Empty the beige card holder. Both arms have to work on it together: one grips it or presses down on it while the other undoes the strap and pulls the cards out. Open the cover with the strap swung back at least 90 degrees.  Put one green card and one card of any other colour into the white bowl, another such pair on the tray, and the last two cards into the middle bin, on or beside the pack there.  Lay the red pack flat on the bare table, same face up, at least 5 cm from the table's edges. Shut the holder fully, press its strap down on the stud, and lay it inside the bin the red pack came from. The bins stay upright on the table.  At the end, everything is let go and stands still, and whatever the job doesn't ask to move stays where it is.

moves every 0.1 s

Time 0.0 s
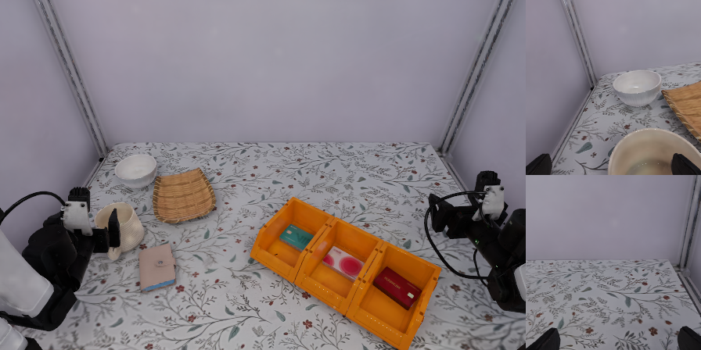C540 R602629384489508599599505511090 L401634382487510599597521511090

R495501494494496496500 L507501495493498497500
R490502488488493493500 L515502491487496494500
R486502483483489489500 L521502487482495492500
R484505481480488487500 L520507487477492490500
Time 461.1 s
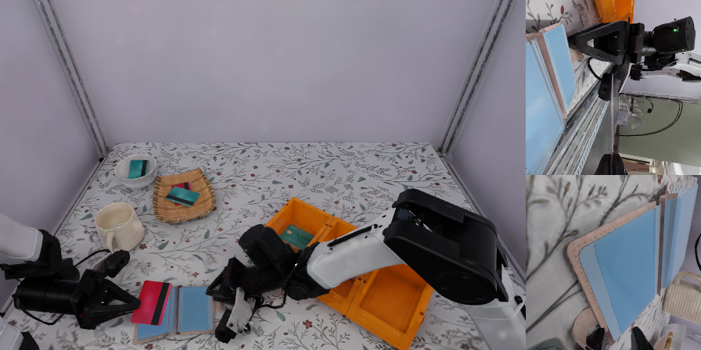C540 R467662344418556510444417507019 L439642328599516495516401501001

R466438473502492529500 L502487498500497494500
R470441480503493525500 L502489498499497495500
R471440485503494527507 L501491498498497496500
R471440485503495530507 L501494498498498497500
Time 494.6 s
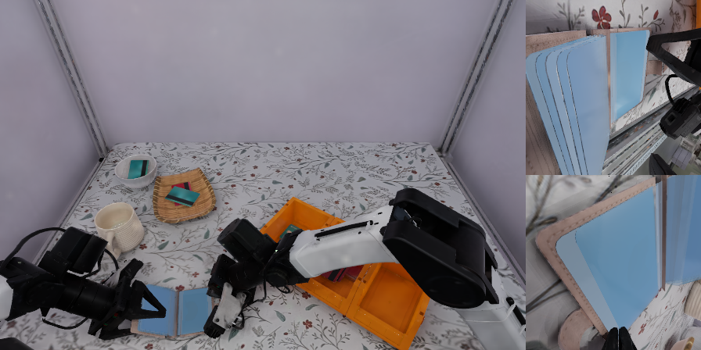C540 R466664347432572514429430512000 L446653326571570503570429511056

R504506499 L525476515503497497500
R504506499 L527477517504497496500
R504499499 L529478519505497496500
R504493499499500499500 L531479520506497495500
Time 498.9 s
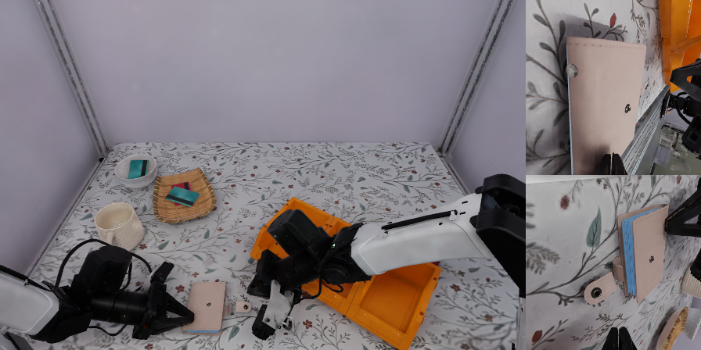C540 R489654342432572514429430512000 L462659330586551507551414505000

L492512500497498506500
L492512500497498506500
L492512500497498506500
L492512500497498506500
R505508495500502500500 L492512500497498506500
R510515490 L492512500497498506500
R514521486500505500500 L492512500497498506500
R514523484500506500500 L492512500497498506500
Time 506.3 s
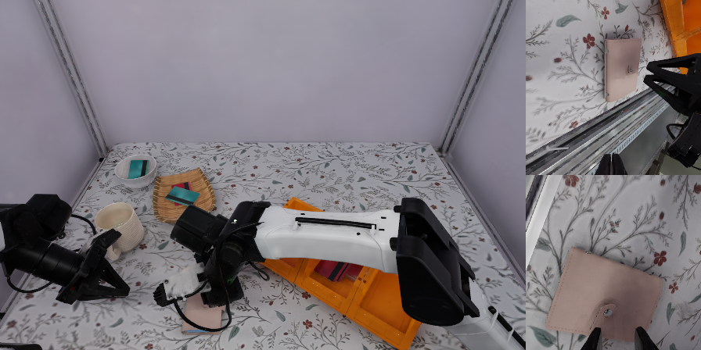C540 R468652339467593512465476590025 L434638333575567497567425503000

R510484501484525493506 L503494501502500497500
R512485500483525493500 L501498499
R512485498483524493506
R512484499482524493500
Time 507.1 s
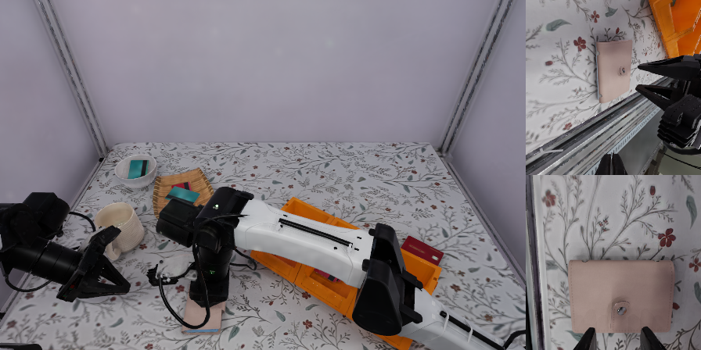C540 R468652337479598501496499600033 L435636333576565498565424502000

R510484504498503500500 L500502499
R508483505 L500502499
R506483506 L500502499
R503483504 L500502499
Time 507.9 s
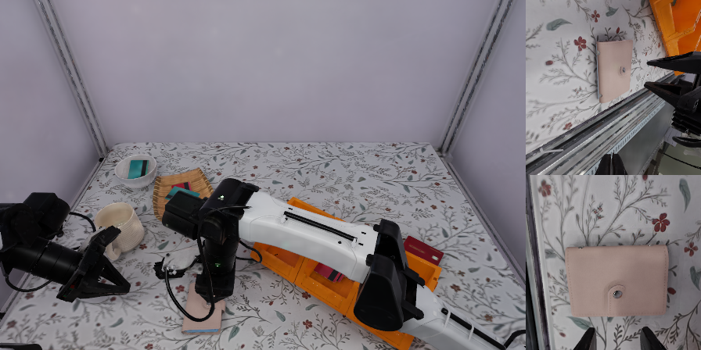C540 R471649338480598499499501600033 L435636333576565498565424502000

R497493499
hold
R499506499
R498510500
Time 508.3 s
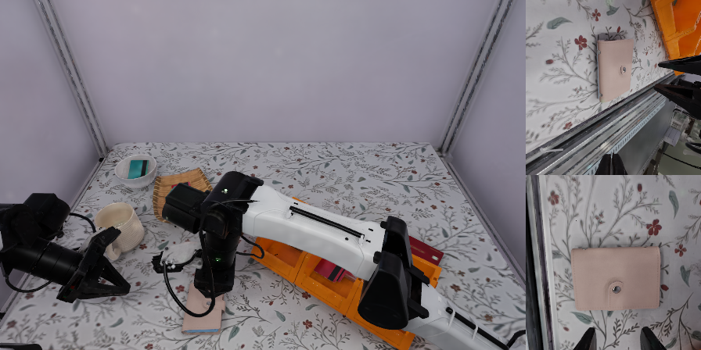C540 R471645338478598500499500600033 L435637333576565498565424503000

R498510500
R498509500
R498508501
R499508501
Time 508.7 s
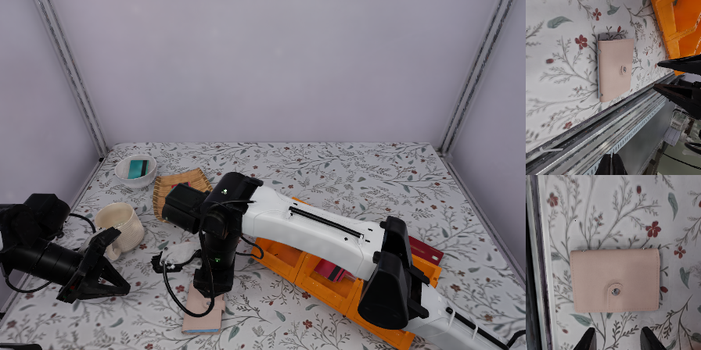C540 R471646339477597500499499600033 L435637332576565498565424503000

R500508500
R500508500
R501507500
R501505501
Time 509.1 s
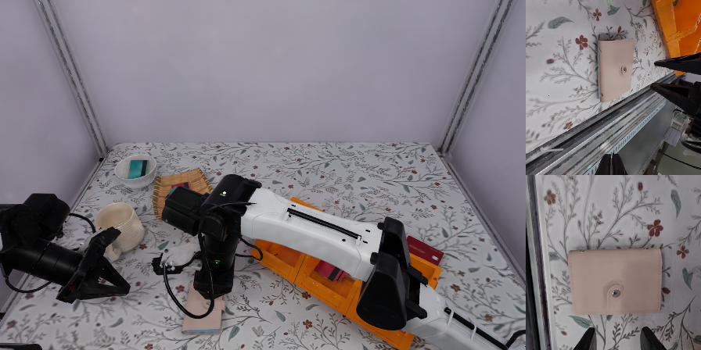C540 R470647339478598500499500600033 L435637332576565498565424503000

R500502500
R501502500
R501502499
hold
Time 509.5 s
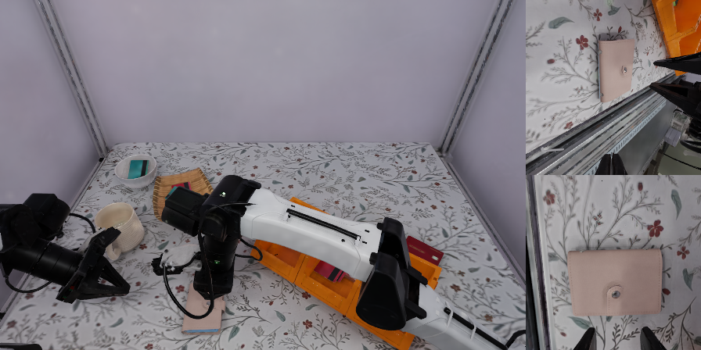C540 R470647339478598500499500600033 L435637332576565498565424503000

hold
hold
hold
hold
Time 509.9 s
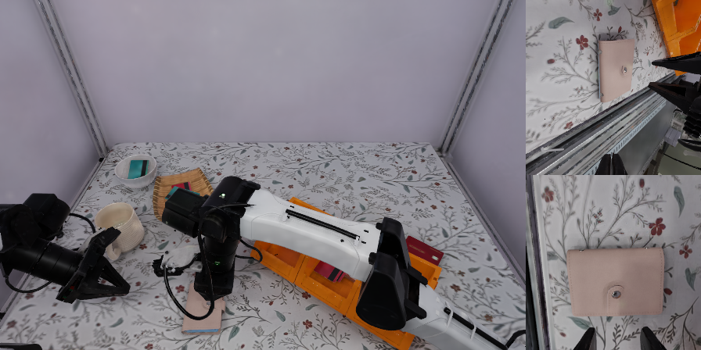C540 R471648338479598500499500600033 L435637332576565498565424503000

R500497501
R500497501
R500497501
R498507499
R496515499500499501500
R496514499
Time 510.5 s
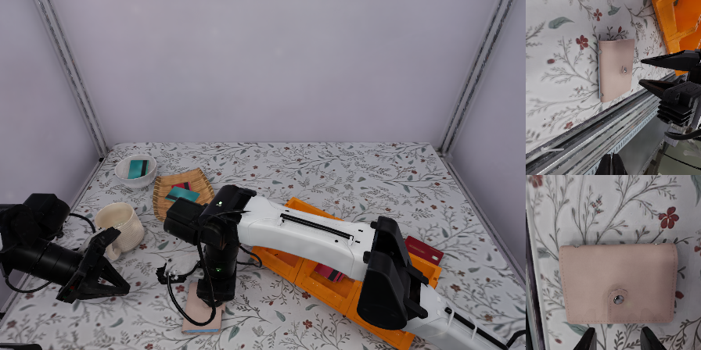C540 R472655338483599498499502600033 L435637332576565498565424503000

R491504501502499504500
R488495501502499507500
R489496500502499506500
R493494499502499504500
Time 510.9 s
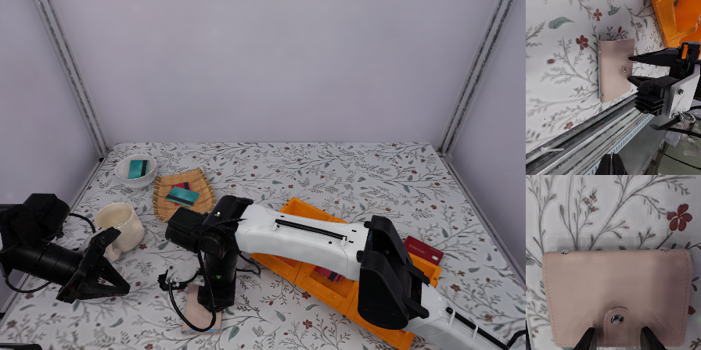C540 R471660338482598498498502600033 L435637332576565498565424503000

R493493499502499504500
R493496499501499504500
R493498499501499504500
R493501499501499504500
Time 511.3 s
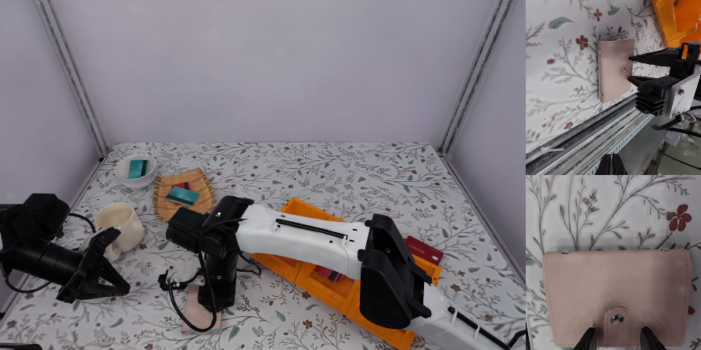C540 R471660338482598498498501600033 L435637332576565498565424503000

R493503499501499504500
R493506499501499504500
R493506499501499503500
R493505499501499503500
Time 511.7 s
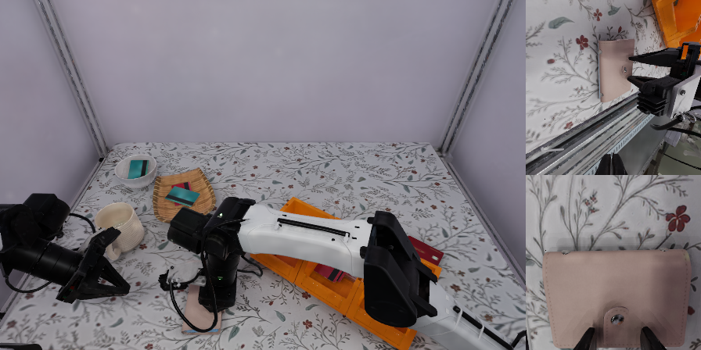C540 R471660338480598499498501600033 L435637332576565498565424503000

R493505499
R493505499
R493505499501499502494
R493505499501499502494
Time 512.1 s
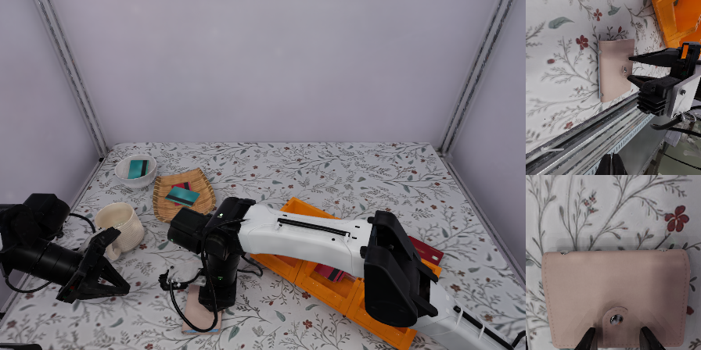C540 R471660339480598500498500600030 L435637332576565498565424503000

R493505498500499502488
R494505497500499502488
R494506498500499501488
R496506499500499501489
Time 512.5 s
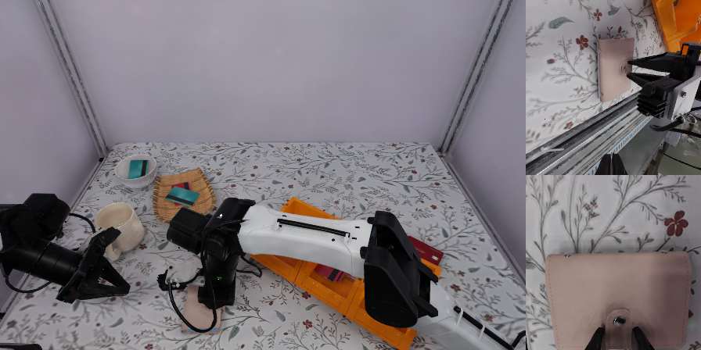C540 R470659338479598500498500600020 L435637332576565498565424503000

R496505499500499501494
R496506499500499501494
R496505499500499501494
R496505499500499501504
R496505499
R496505499
R496505499
R496505499
R496505499
R496505499
R496505499
R496505499
R496505499
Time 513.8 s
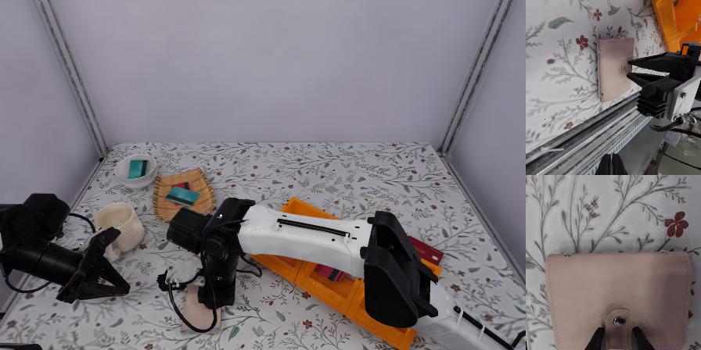C540 R470659338479598500497500600020 L435637332576565498565424503000

R496505499
R496500499
R496495499
R497489499
R497484499
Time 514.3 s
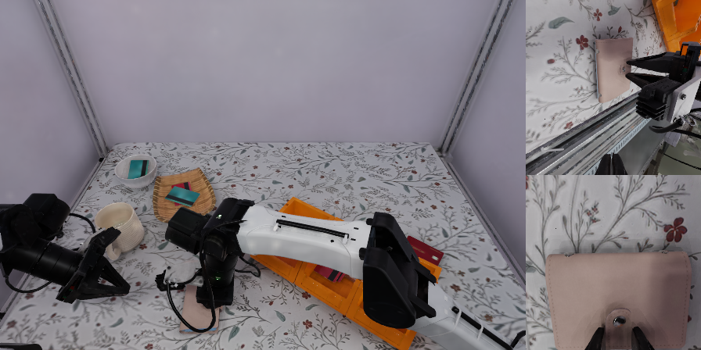C540 R469659339478598500496499600020 L435637332576565498565424503000

R500479498
R503474498
R508476498498501497500
R511482498498501496500
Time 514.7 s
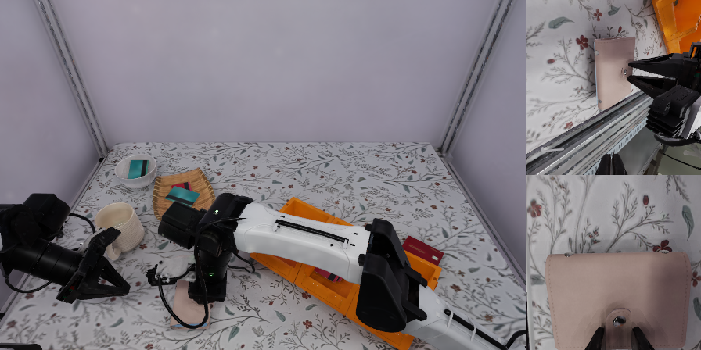C540 R465655339474597502496497600020 L435637332576565498565424503000

R515489496497502495500
R517494496497502494500
R516493496497502495500
R514491497498501496500
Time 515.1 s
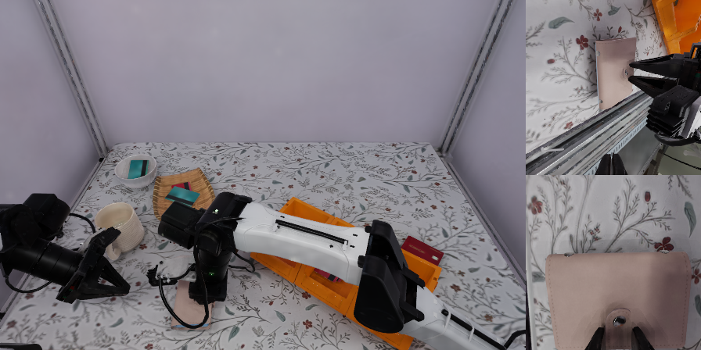C540 R466656339476597501496498600020 L435637332576565498565424503000

R513490497498501496500
R511489498498501497500
R507488499
R502488500
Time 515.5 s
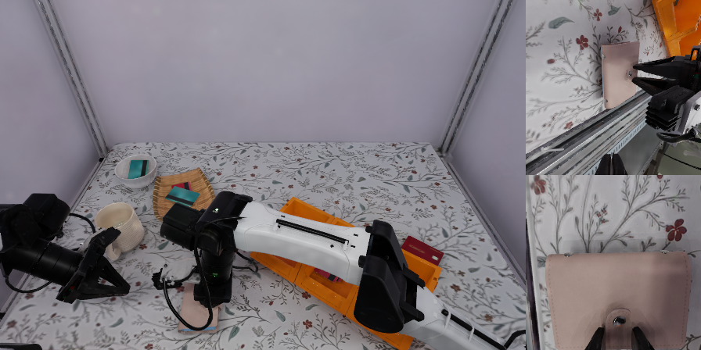C540 R470655337481598498496501600020 L435637332576565498565424503000

R498490501
R498493501
R497493501
R497494502
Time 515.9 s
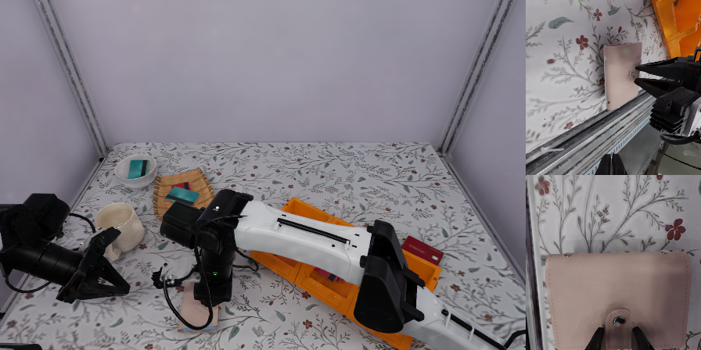C540 R470655337481598498496501600020 L435637332576565498565424503000

R497495502
R498496501
hold
hold
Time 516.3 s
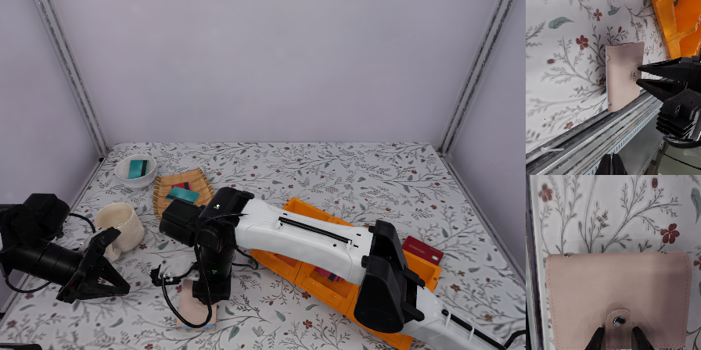C540 R469653337479598499496500600020 L435637332576565498565424503000

hold
hold
R500502501
R499502501
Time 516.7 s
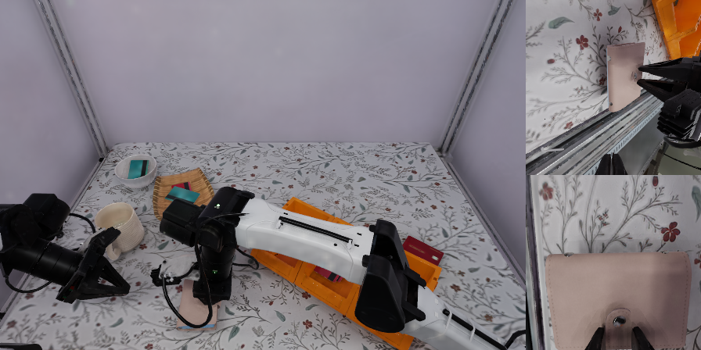C540 R469653337479598499496501600020 L435637332576565498565424503000

R499501501
R499501501
R510489501500502500500
R521477502500505500500
R532465502500507499500
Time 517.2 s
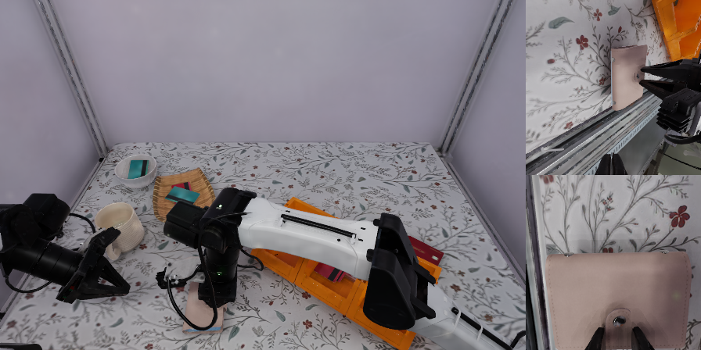C540 R474652336483598497498502600020 L435637332576565498565424503000

R533454507502509502500
R536456510502510502500
R543467509501511499500
R545478509500512497500
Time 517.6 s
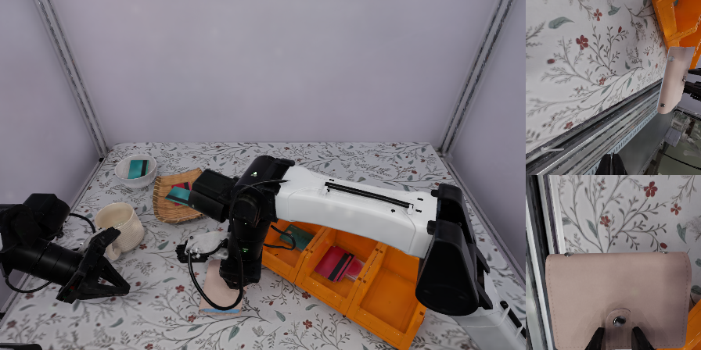C540 R485636336479598499507502600020 L435637332576565498565424503000

R545486508500511496500
R535492507501509496500
R536495507501509496500
R538497507501510496500
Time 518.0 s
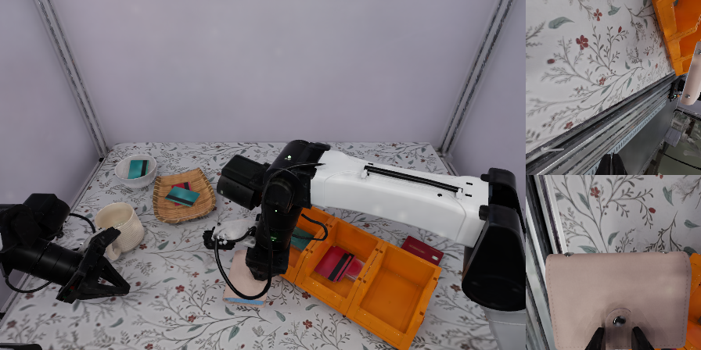C540 R497631337481598500515503599020 L435637332576565498565424503000

R536501507501509496500
R539501508501509496500
R539502509502510497500
R536505507501509497500
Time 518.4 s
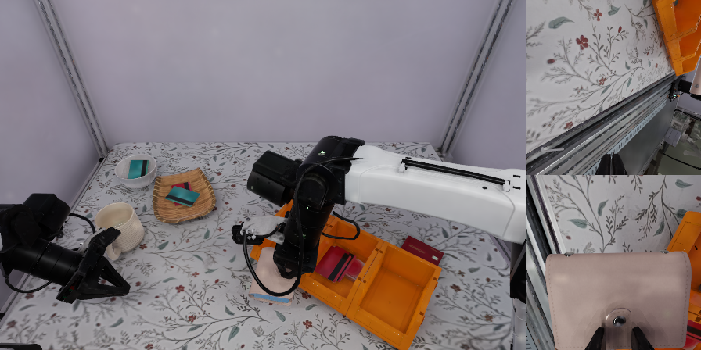C540 R510630337484599501524503597020 L435637332576565498565424503000

R539506508501509496500
R539505508501509497500
R536507507501508496500
R539507507501509495500
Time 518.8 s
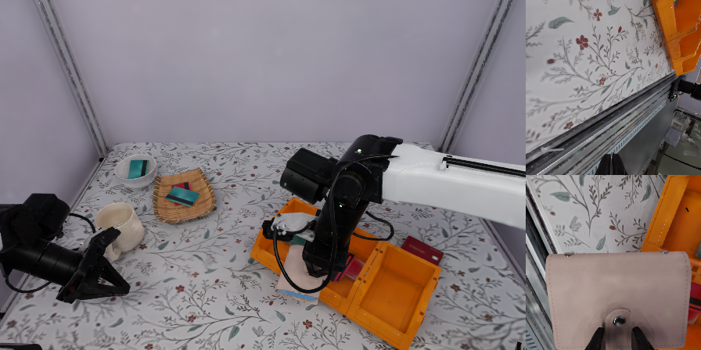C540 R522629337484599502532503595020 L435637332576565498565424503000

R540506507501509495500
R538508506500508495500
R541507507500509495500
R543507506500509495500
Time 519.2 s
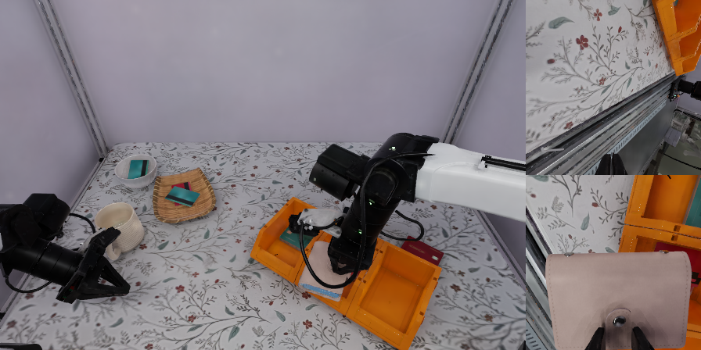C540 R533629338485599504541503591020 L435637332576565498565424503000

R539508505499508494500
R542509505499508494500
R543510504499507493500
R540512502498506493500
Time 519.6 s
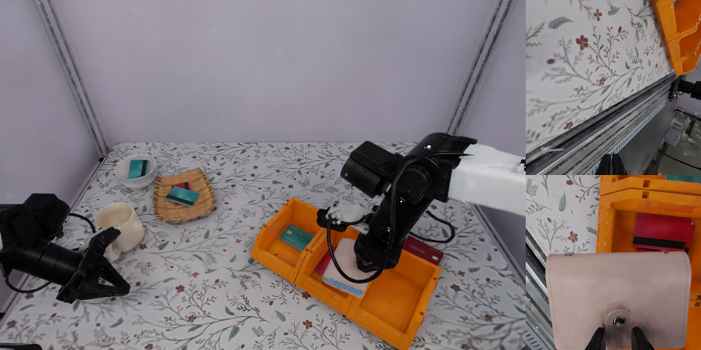C540 R545629339486599505550502586020 L435637332576565498565424503000

R540512502498505493500
R538513501498504493500
R538515500497504492500
R529513500497502493500
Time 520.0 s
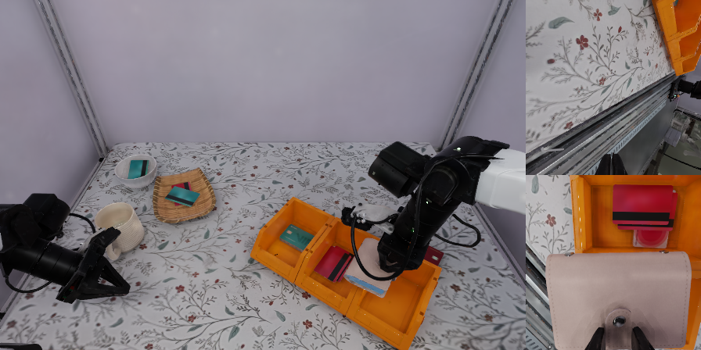C540 R555630340488599507557501582020 L435637332576565498565424503000

R524512500497501493500
R521513499497500493500
R522513498496500493500
R521512499497500494500
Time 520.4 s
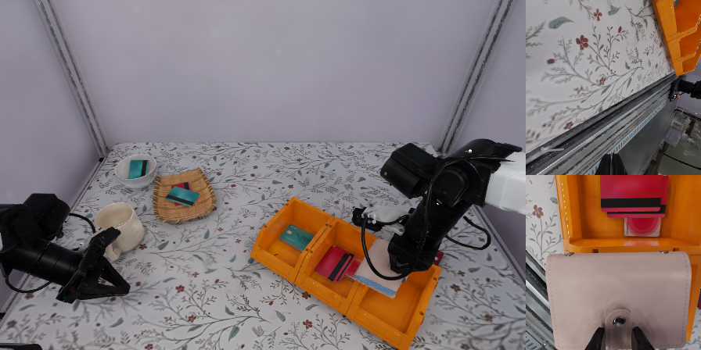C540 R560631340489599507559501581020 L435637332576565498565424503000

R519511499497500494500
R517511498497499494500
R515511499497499494500
R516511499497500494500
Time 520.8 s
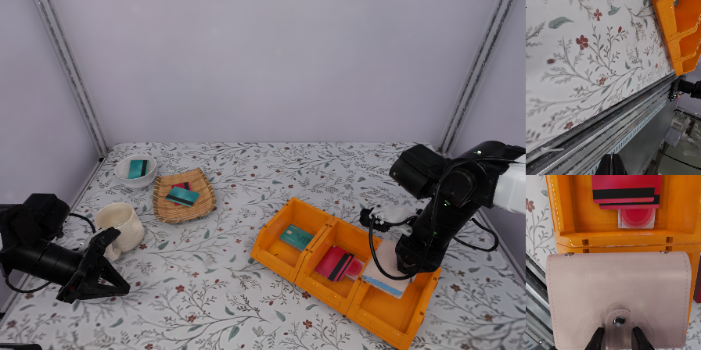C540 R563632339490599507561501580020 L435637332576565498565424503000

R515510500497500494500
R512509500497499495500
R508508500497498495500
R507509499497498495500
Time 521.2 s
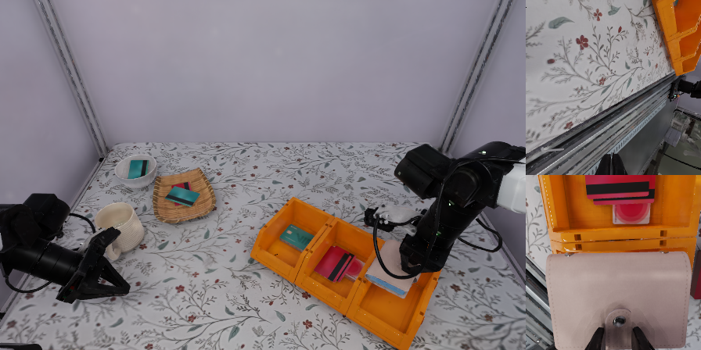C540 R565632340490599507561501579020 L435637332576565498565424503000

R506509498497498495500
R506509498497498495500
R506508499497499495500
R504507499497499496500
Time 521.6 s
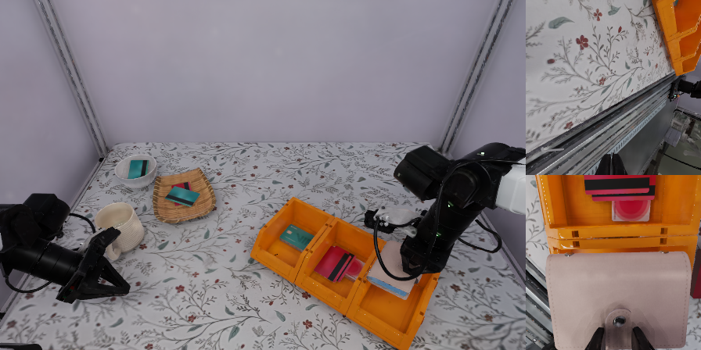C540 R565633340492599506560500580020 L435637332576565498565424503000

R503506499497500497500
R503503498497500498500
R502501498
R502500498
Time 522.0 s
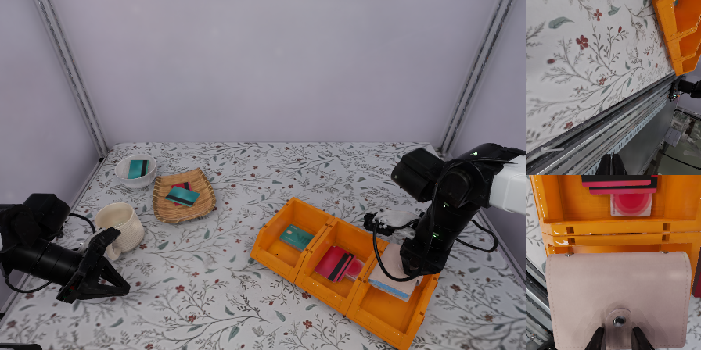C540 R566635340494600504560500580020 L435637332576565498565424503000

hold
hold
hold
hold
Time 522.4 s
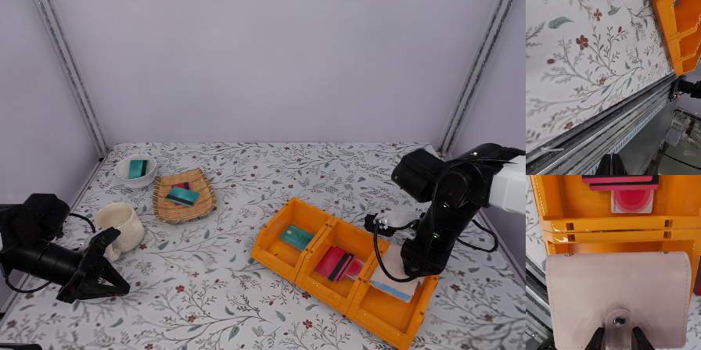C540 R566635339495600503560500580020 L435637332576565498565424503000

R499499501
R501505499
R504512497
R504522497
R502528499
R497527503504499503500
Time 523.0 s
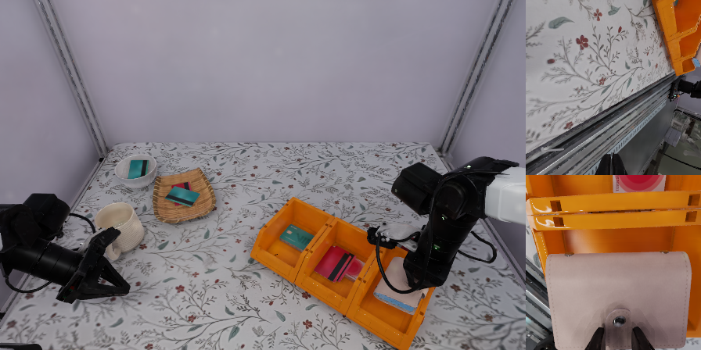C540 R569642336497600499561502580020 L435637332576565498565424503000

R495527507505499504500
R494517508506500504500
R494516509505500503500
R494516508505500503500
